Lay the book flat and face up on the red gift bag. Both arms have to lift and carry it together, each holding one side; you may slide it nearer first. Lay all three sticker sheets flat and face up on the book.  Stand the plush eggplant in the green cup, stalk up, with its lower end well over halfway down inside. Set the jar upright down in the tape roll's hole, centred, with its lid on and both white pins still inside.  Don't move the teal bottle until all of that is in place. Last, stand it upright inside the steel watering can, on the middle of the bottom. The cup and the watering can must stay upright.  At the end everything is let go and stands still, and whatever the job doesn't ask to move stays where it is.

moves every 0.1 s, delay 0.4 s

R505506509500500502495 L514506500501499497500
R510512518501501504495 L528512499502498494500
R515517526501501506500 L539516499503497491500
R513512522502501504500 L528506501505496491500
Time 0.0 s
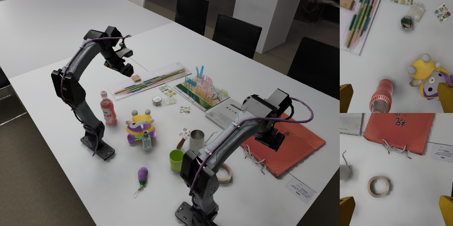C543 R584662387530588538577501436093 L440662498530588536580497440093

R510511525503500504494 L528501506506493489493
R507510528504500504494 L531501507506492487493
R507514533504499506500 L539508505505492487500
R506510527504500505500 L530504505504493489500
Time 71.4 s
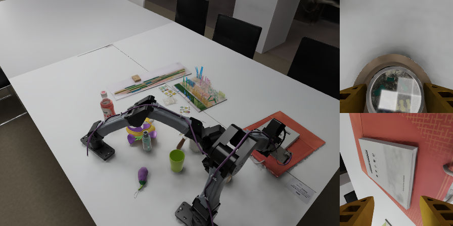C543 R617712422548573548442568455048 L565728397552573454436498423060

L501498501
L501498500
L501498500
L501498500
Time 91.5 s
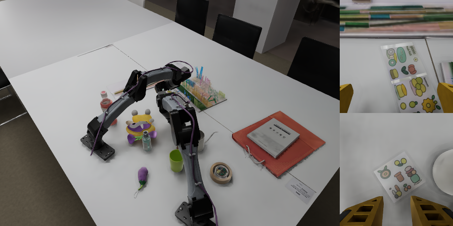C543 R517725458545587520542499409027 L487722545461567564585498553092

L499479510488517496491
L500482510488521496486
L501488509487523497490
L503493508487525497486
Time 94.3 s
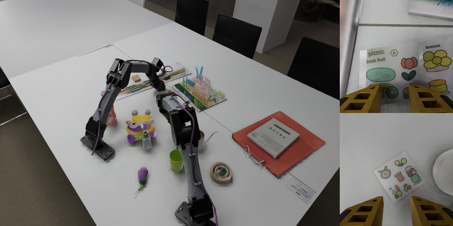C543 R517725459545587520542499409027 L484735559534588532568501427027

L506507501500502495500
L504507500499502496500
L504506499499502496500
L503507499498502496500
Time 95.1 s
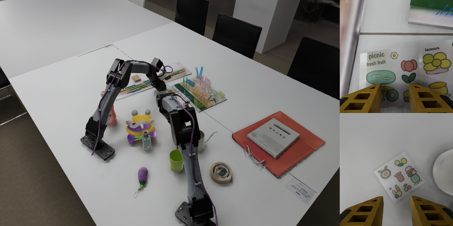C543 R517725459545587520542499409027 L485735560537586535567501426027

L502506498
L501506498
L501506498
L501506497
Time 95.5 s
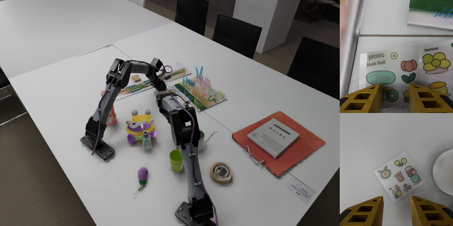C543 R517725459545587520542499409027 L486735561539585535567500426027

L500506497
L500506498
L499505498
L500505498
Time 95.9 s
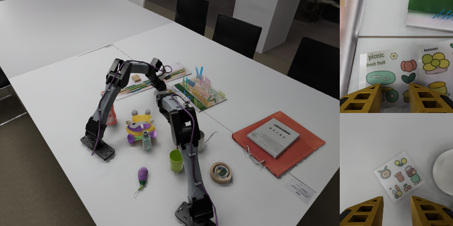C543 R517725459545587520542499409027 L486735561540585534566499425027

L499505498
L499505498
L499505499
L499505498
L499504499
L499504499
L499504499
L499504499
L498504499
L498504499
L499504499
L493500497500492501500
L487496495500485500500
L480497493500479500500
L474497491499475501500
L469498487497472504500
L464499485496471505500
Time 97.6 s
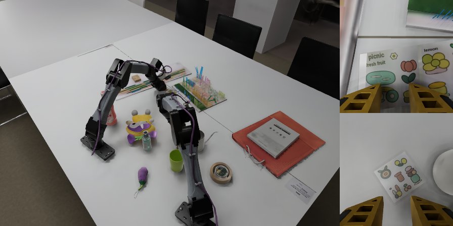C543 R517725459545587520542499409027 L486735561541584535567498426027

L462500483495471505500
L461500482495471506500
L462500480495472506500
L461501479495473506500
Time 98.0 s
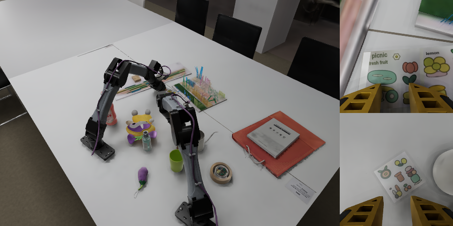C543 R517725459545587520542499409027 L484735559539581544578496437026

L460501477494473506500
L461501476494474506500
L462501475494474506500
L462502473494475506500
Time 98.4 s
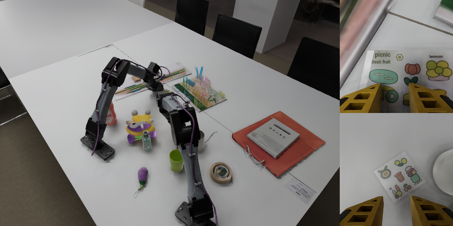C543 R517725459545587520542499409027 L478735556531581550589495454026

L462502471494476506500
L462502470494476506500
L463502469494477506500
L465502468494477506500
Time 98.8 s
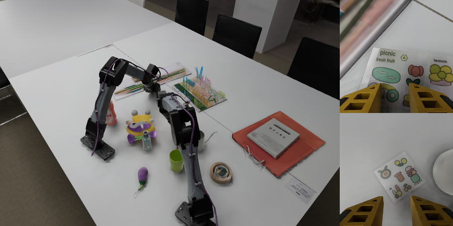C543 R517725459545587520542499409027 L472735552522581554596494471026

L466502466494478506500
L467502465494479506500
L467504462493481506500
L468506461492483506500
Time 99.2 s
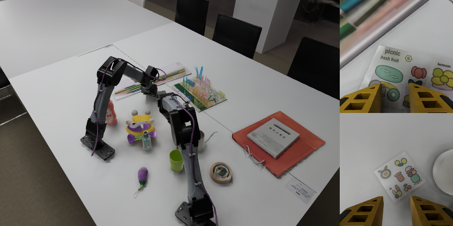C543 R517725459545587520542499409027 L467735547513581557599493488026

L472506466492487506500
L476505472492490506500
L478494475492493507500
L479483476492494507500
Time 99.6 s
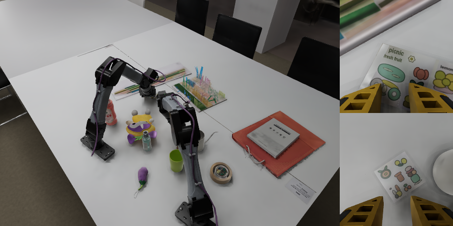C543 R517725459545587520542499409027 L463735542504581558600493503026

L479482476492503508506
L483481480494511507506
L488479487497519505510
L491477492499523503507
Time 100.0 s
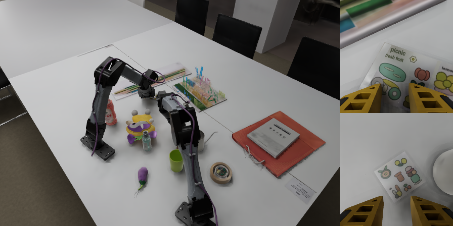C543 R517725459545587520542499409027 L461735539502582558599492508026

L493476496501525502510
L496474500503527501507
L498474501504528500510
L500472503505529499507
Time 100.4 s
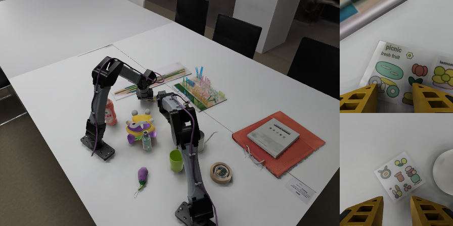C543 R517725459545587520542499409027 L459735535503586551600498498036

L501471503505529499510
L501469505506529499507
L502468506507529498510
L502466506507528498507
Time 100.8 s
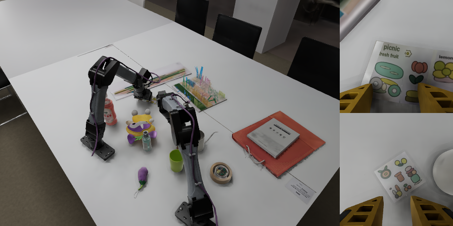C543 R517725459545587520542499409027 L458735534514588545596498473048

L503465506507529498509
L503463508507529497506
L505462509507529497510
L506462511508529497507
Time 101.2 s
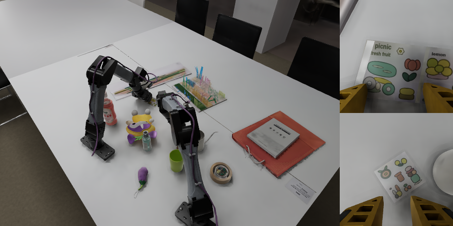C543 R517725459545587520542499409027 L458735534527588538585497448061

L507465510508529497510
L506470508506529497507
L504471506505529497510
L504470506506529497506
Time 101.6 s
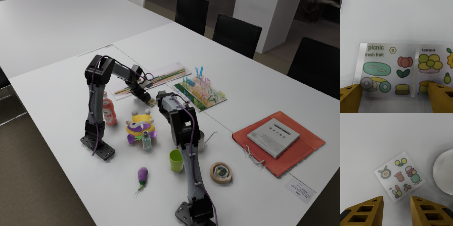C543 R517725459545587520542499409027 L458733535537588529568495427073

L504469504506530497509
L504469503506530497507
L503472502505522498500
L501474501504514498500
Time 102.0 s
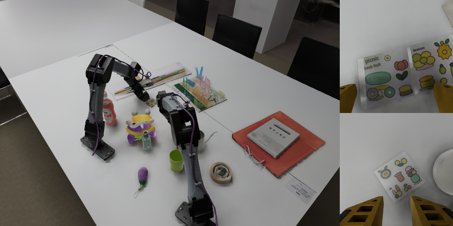C543 R517725459545587520542499409027 L460731537545587518546494412085

L501475500504507498500
L501474503504504498500
L501474506505502497500
L501474507505501497500
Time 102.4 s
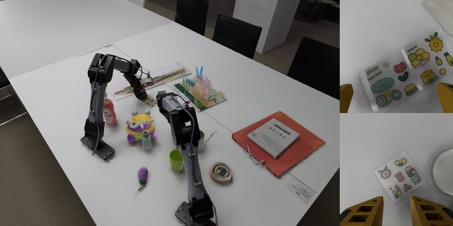C543 R517725459545587520542499409027 L462729537550587507523495403093

L501476507505500497500
L501479505504500498500
L501482503504500499500
L501484503504500499500
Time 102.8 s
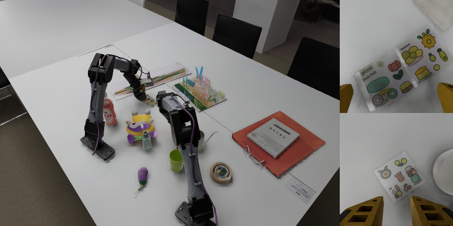C543 R517725459545587520542499409027 L462729536550587504518494402093

L501489502503499499500
L501495502
hold
L500503500
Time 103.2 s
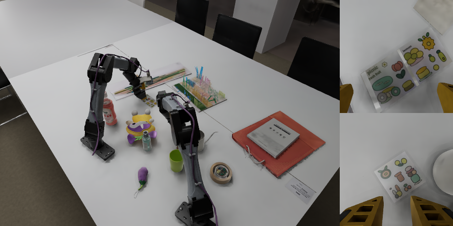C543 R517725459545587520542499409027 L462725537551586506518496402093

L500503501
L500503500
L500503500
L500503500
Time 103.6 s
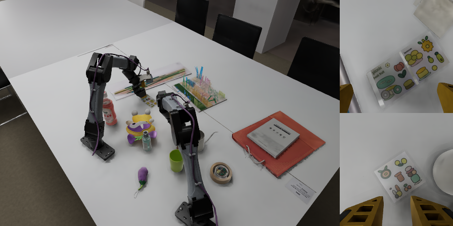C543 R517725459545587520542499409026 L462722538552585508518498402093

L500503500
L500503500
L500503499
L500503499
R500488500501497501500 L511496494500492502500
R500475499501494502500 L523488489501484504500
R500463498502491504500 L531486484503478505500
R500455497503490504500 L536483485505474505500
R501455494503489504500 L531490489505470503500
R502461491501489503500 L526499494505467502500
R504471487498487502500 L523506494505465500500
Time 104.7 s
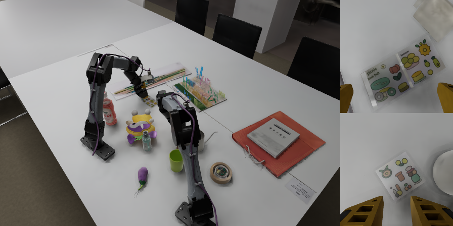C543 R517724459544587521543499410026 L463723536550586509524496403093

R506480484495487501500 L524506496506466499500
R507492485494490500500 L517499502507473498500
R507503485492491499500 L515495506509475496500
R507511484490491499500 L513495506509477495500
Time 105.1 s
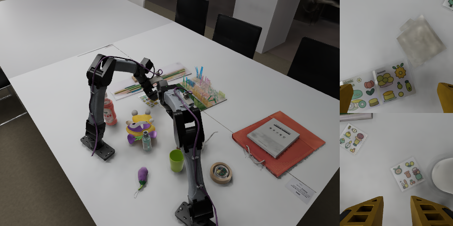C543 R515707460536587533553510416026 L477721527542589520547498412093

R507514484490491499500 L512497504509478495500
R507510487492493499500 L512494504508483495500
R507505488494494500500 L511492506509485495500
R506502489495494500500 L508491507509487495500
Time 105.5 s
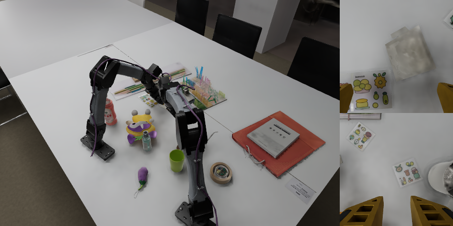C543 R515702457532588535561509421026 L483724522536588530566499425093

R507502489495495500500 L508492506508488495500
R507502489495495500500 L508492504508489495500
R507503489495495500500 L509490505508489495500
R507504489495495500500 L509491505508489495500
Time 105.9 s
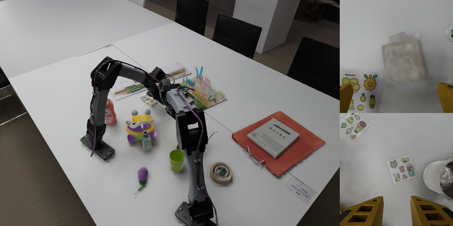C543 R515705455531590532566504425026 L486725520534587537576498435093

R507503490496496500500 L507490506508491496500
R506503492497497500500 L504491507508493497500
R506503493497498500500 L501492507507495498500
R506503493 L500493508507496499500
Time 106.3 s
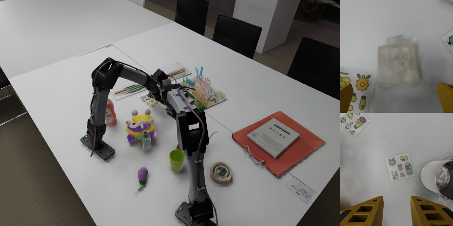C543 R515705453530590531570502428026 L488725519533585541581497442093

R506503493 L501492507507497499500
R505502495 L501492507507497499500
R503501497 L501492506506498499500
L501493505504499499500
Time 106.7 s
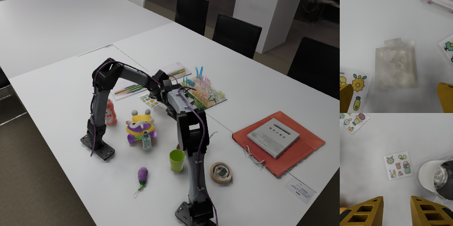C543 R516705452529591530572500430026 L489725519533584544584496445093

L501495503
L500498501
hold
hold
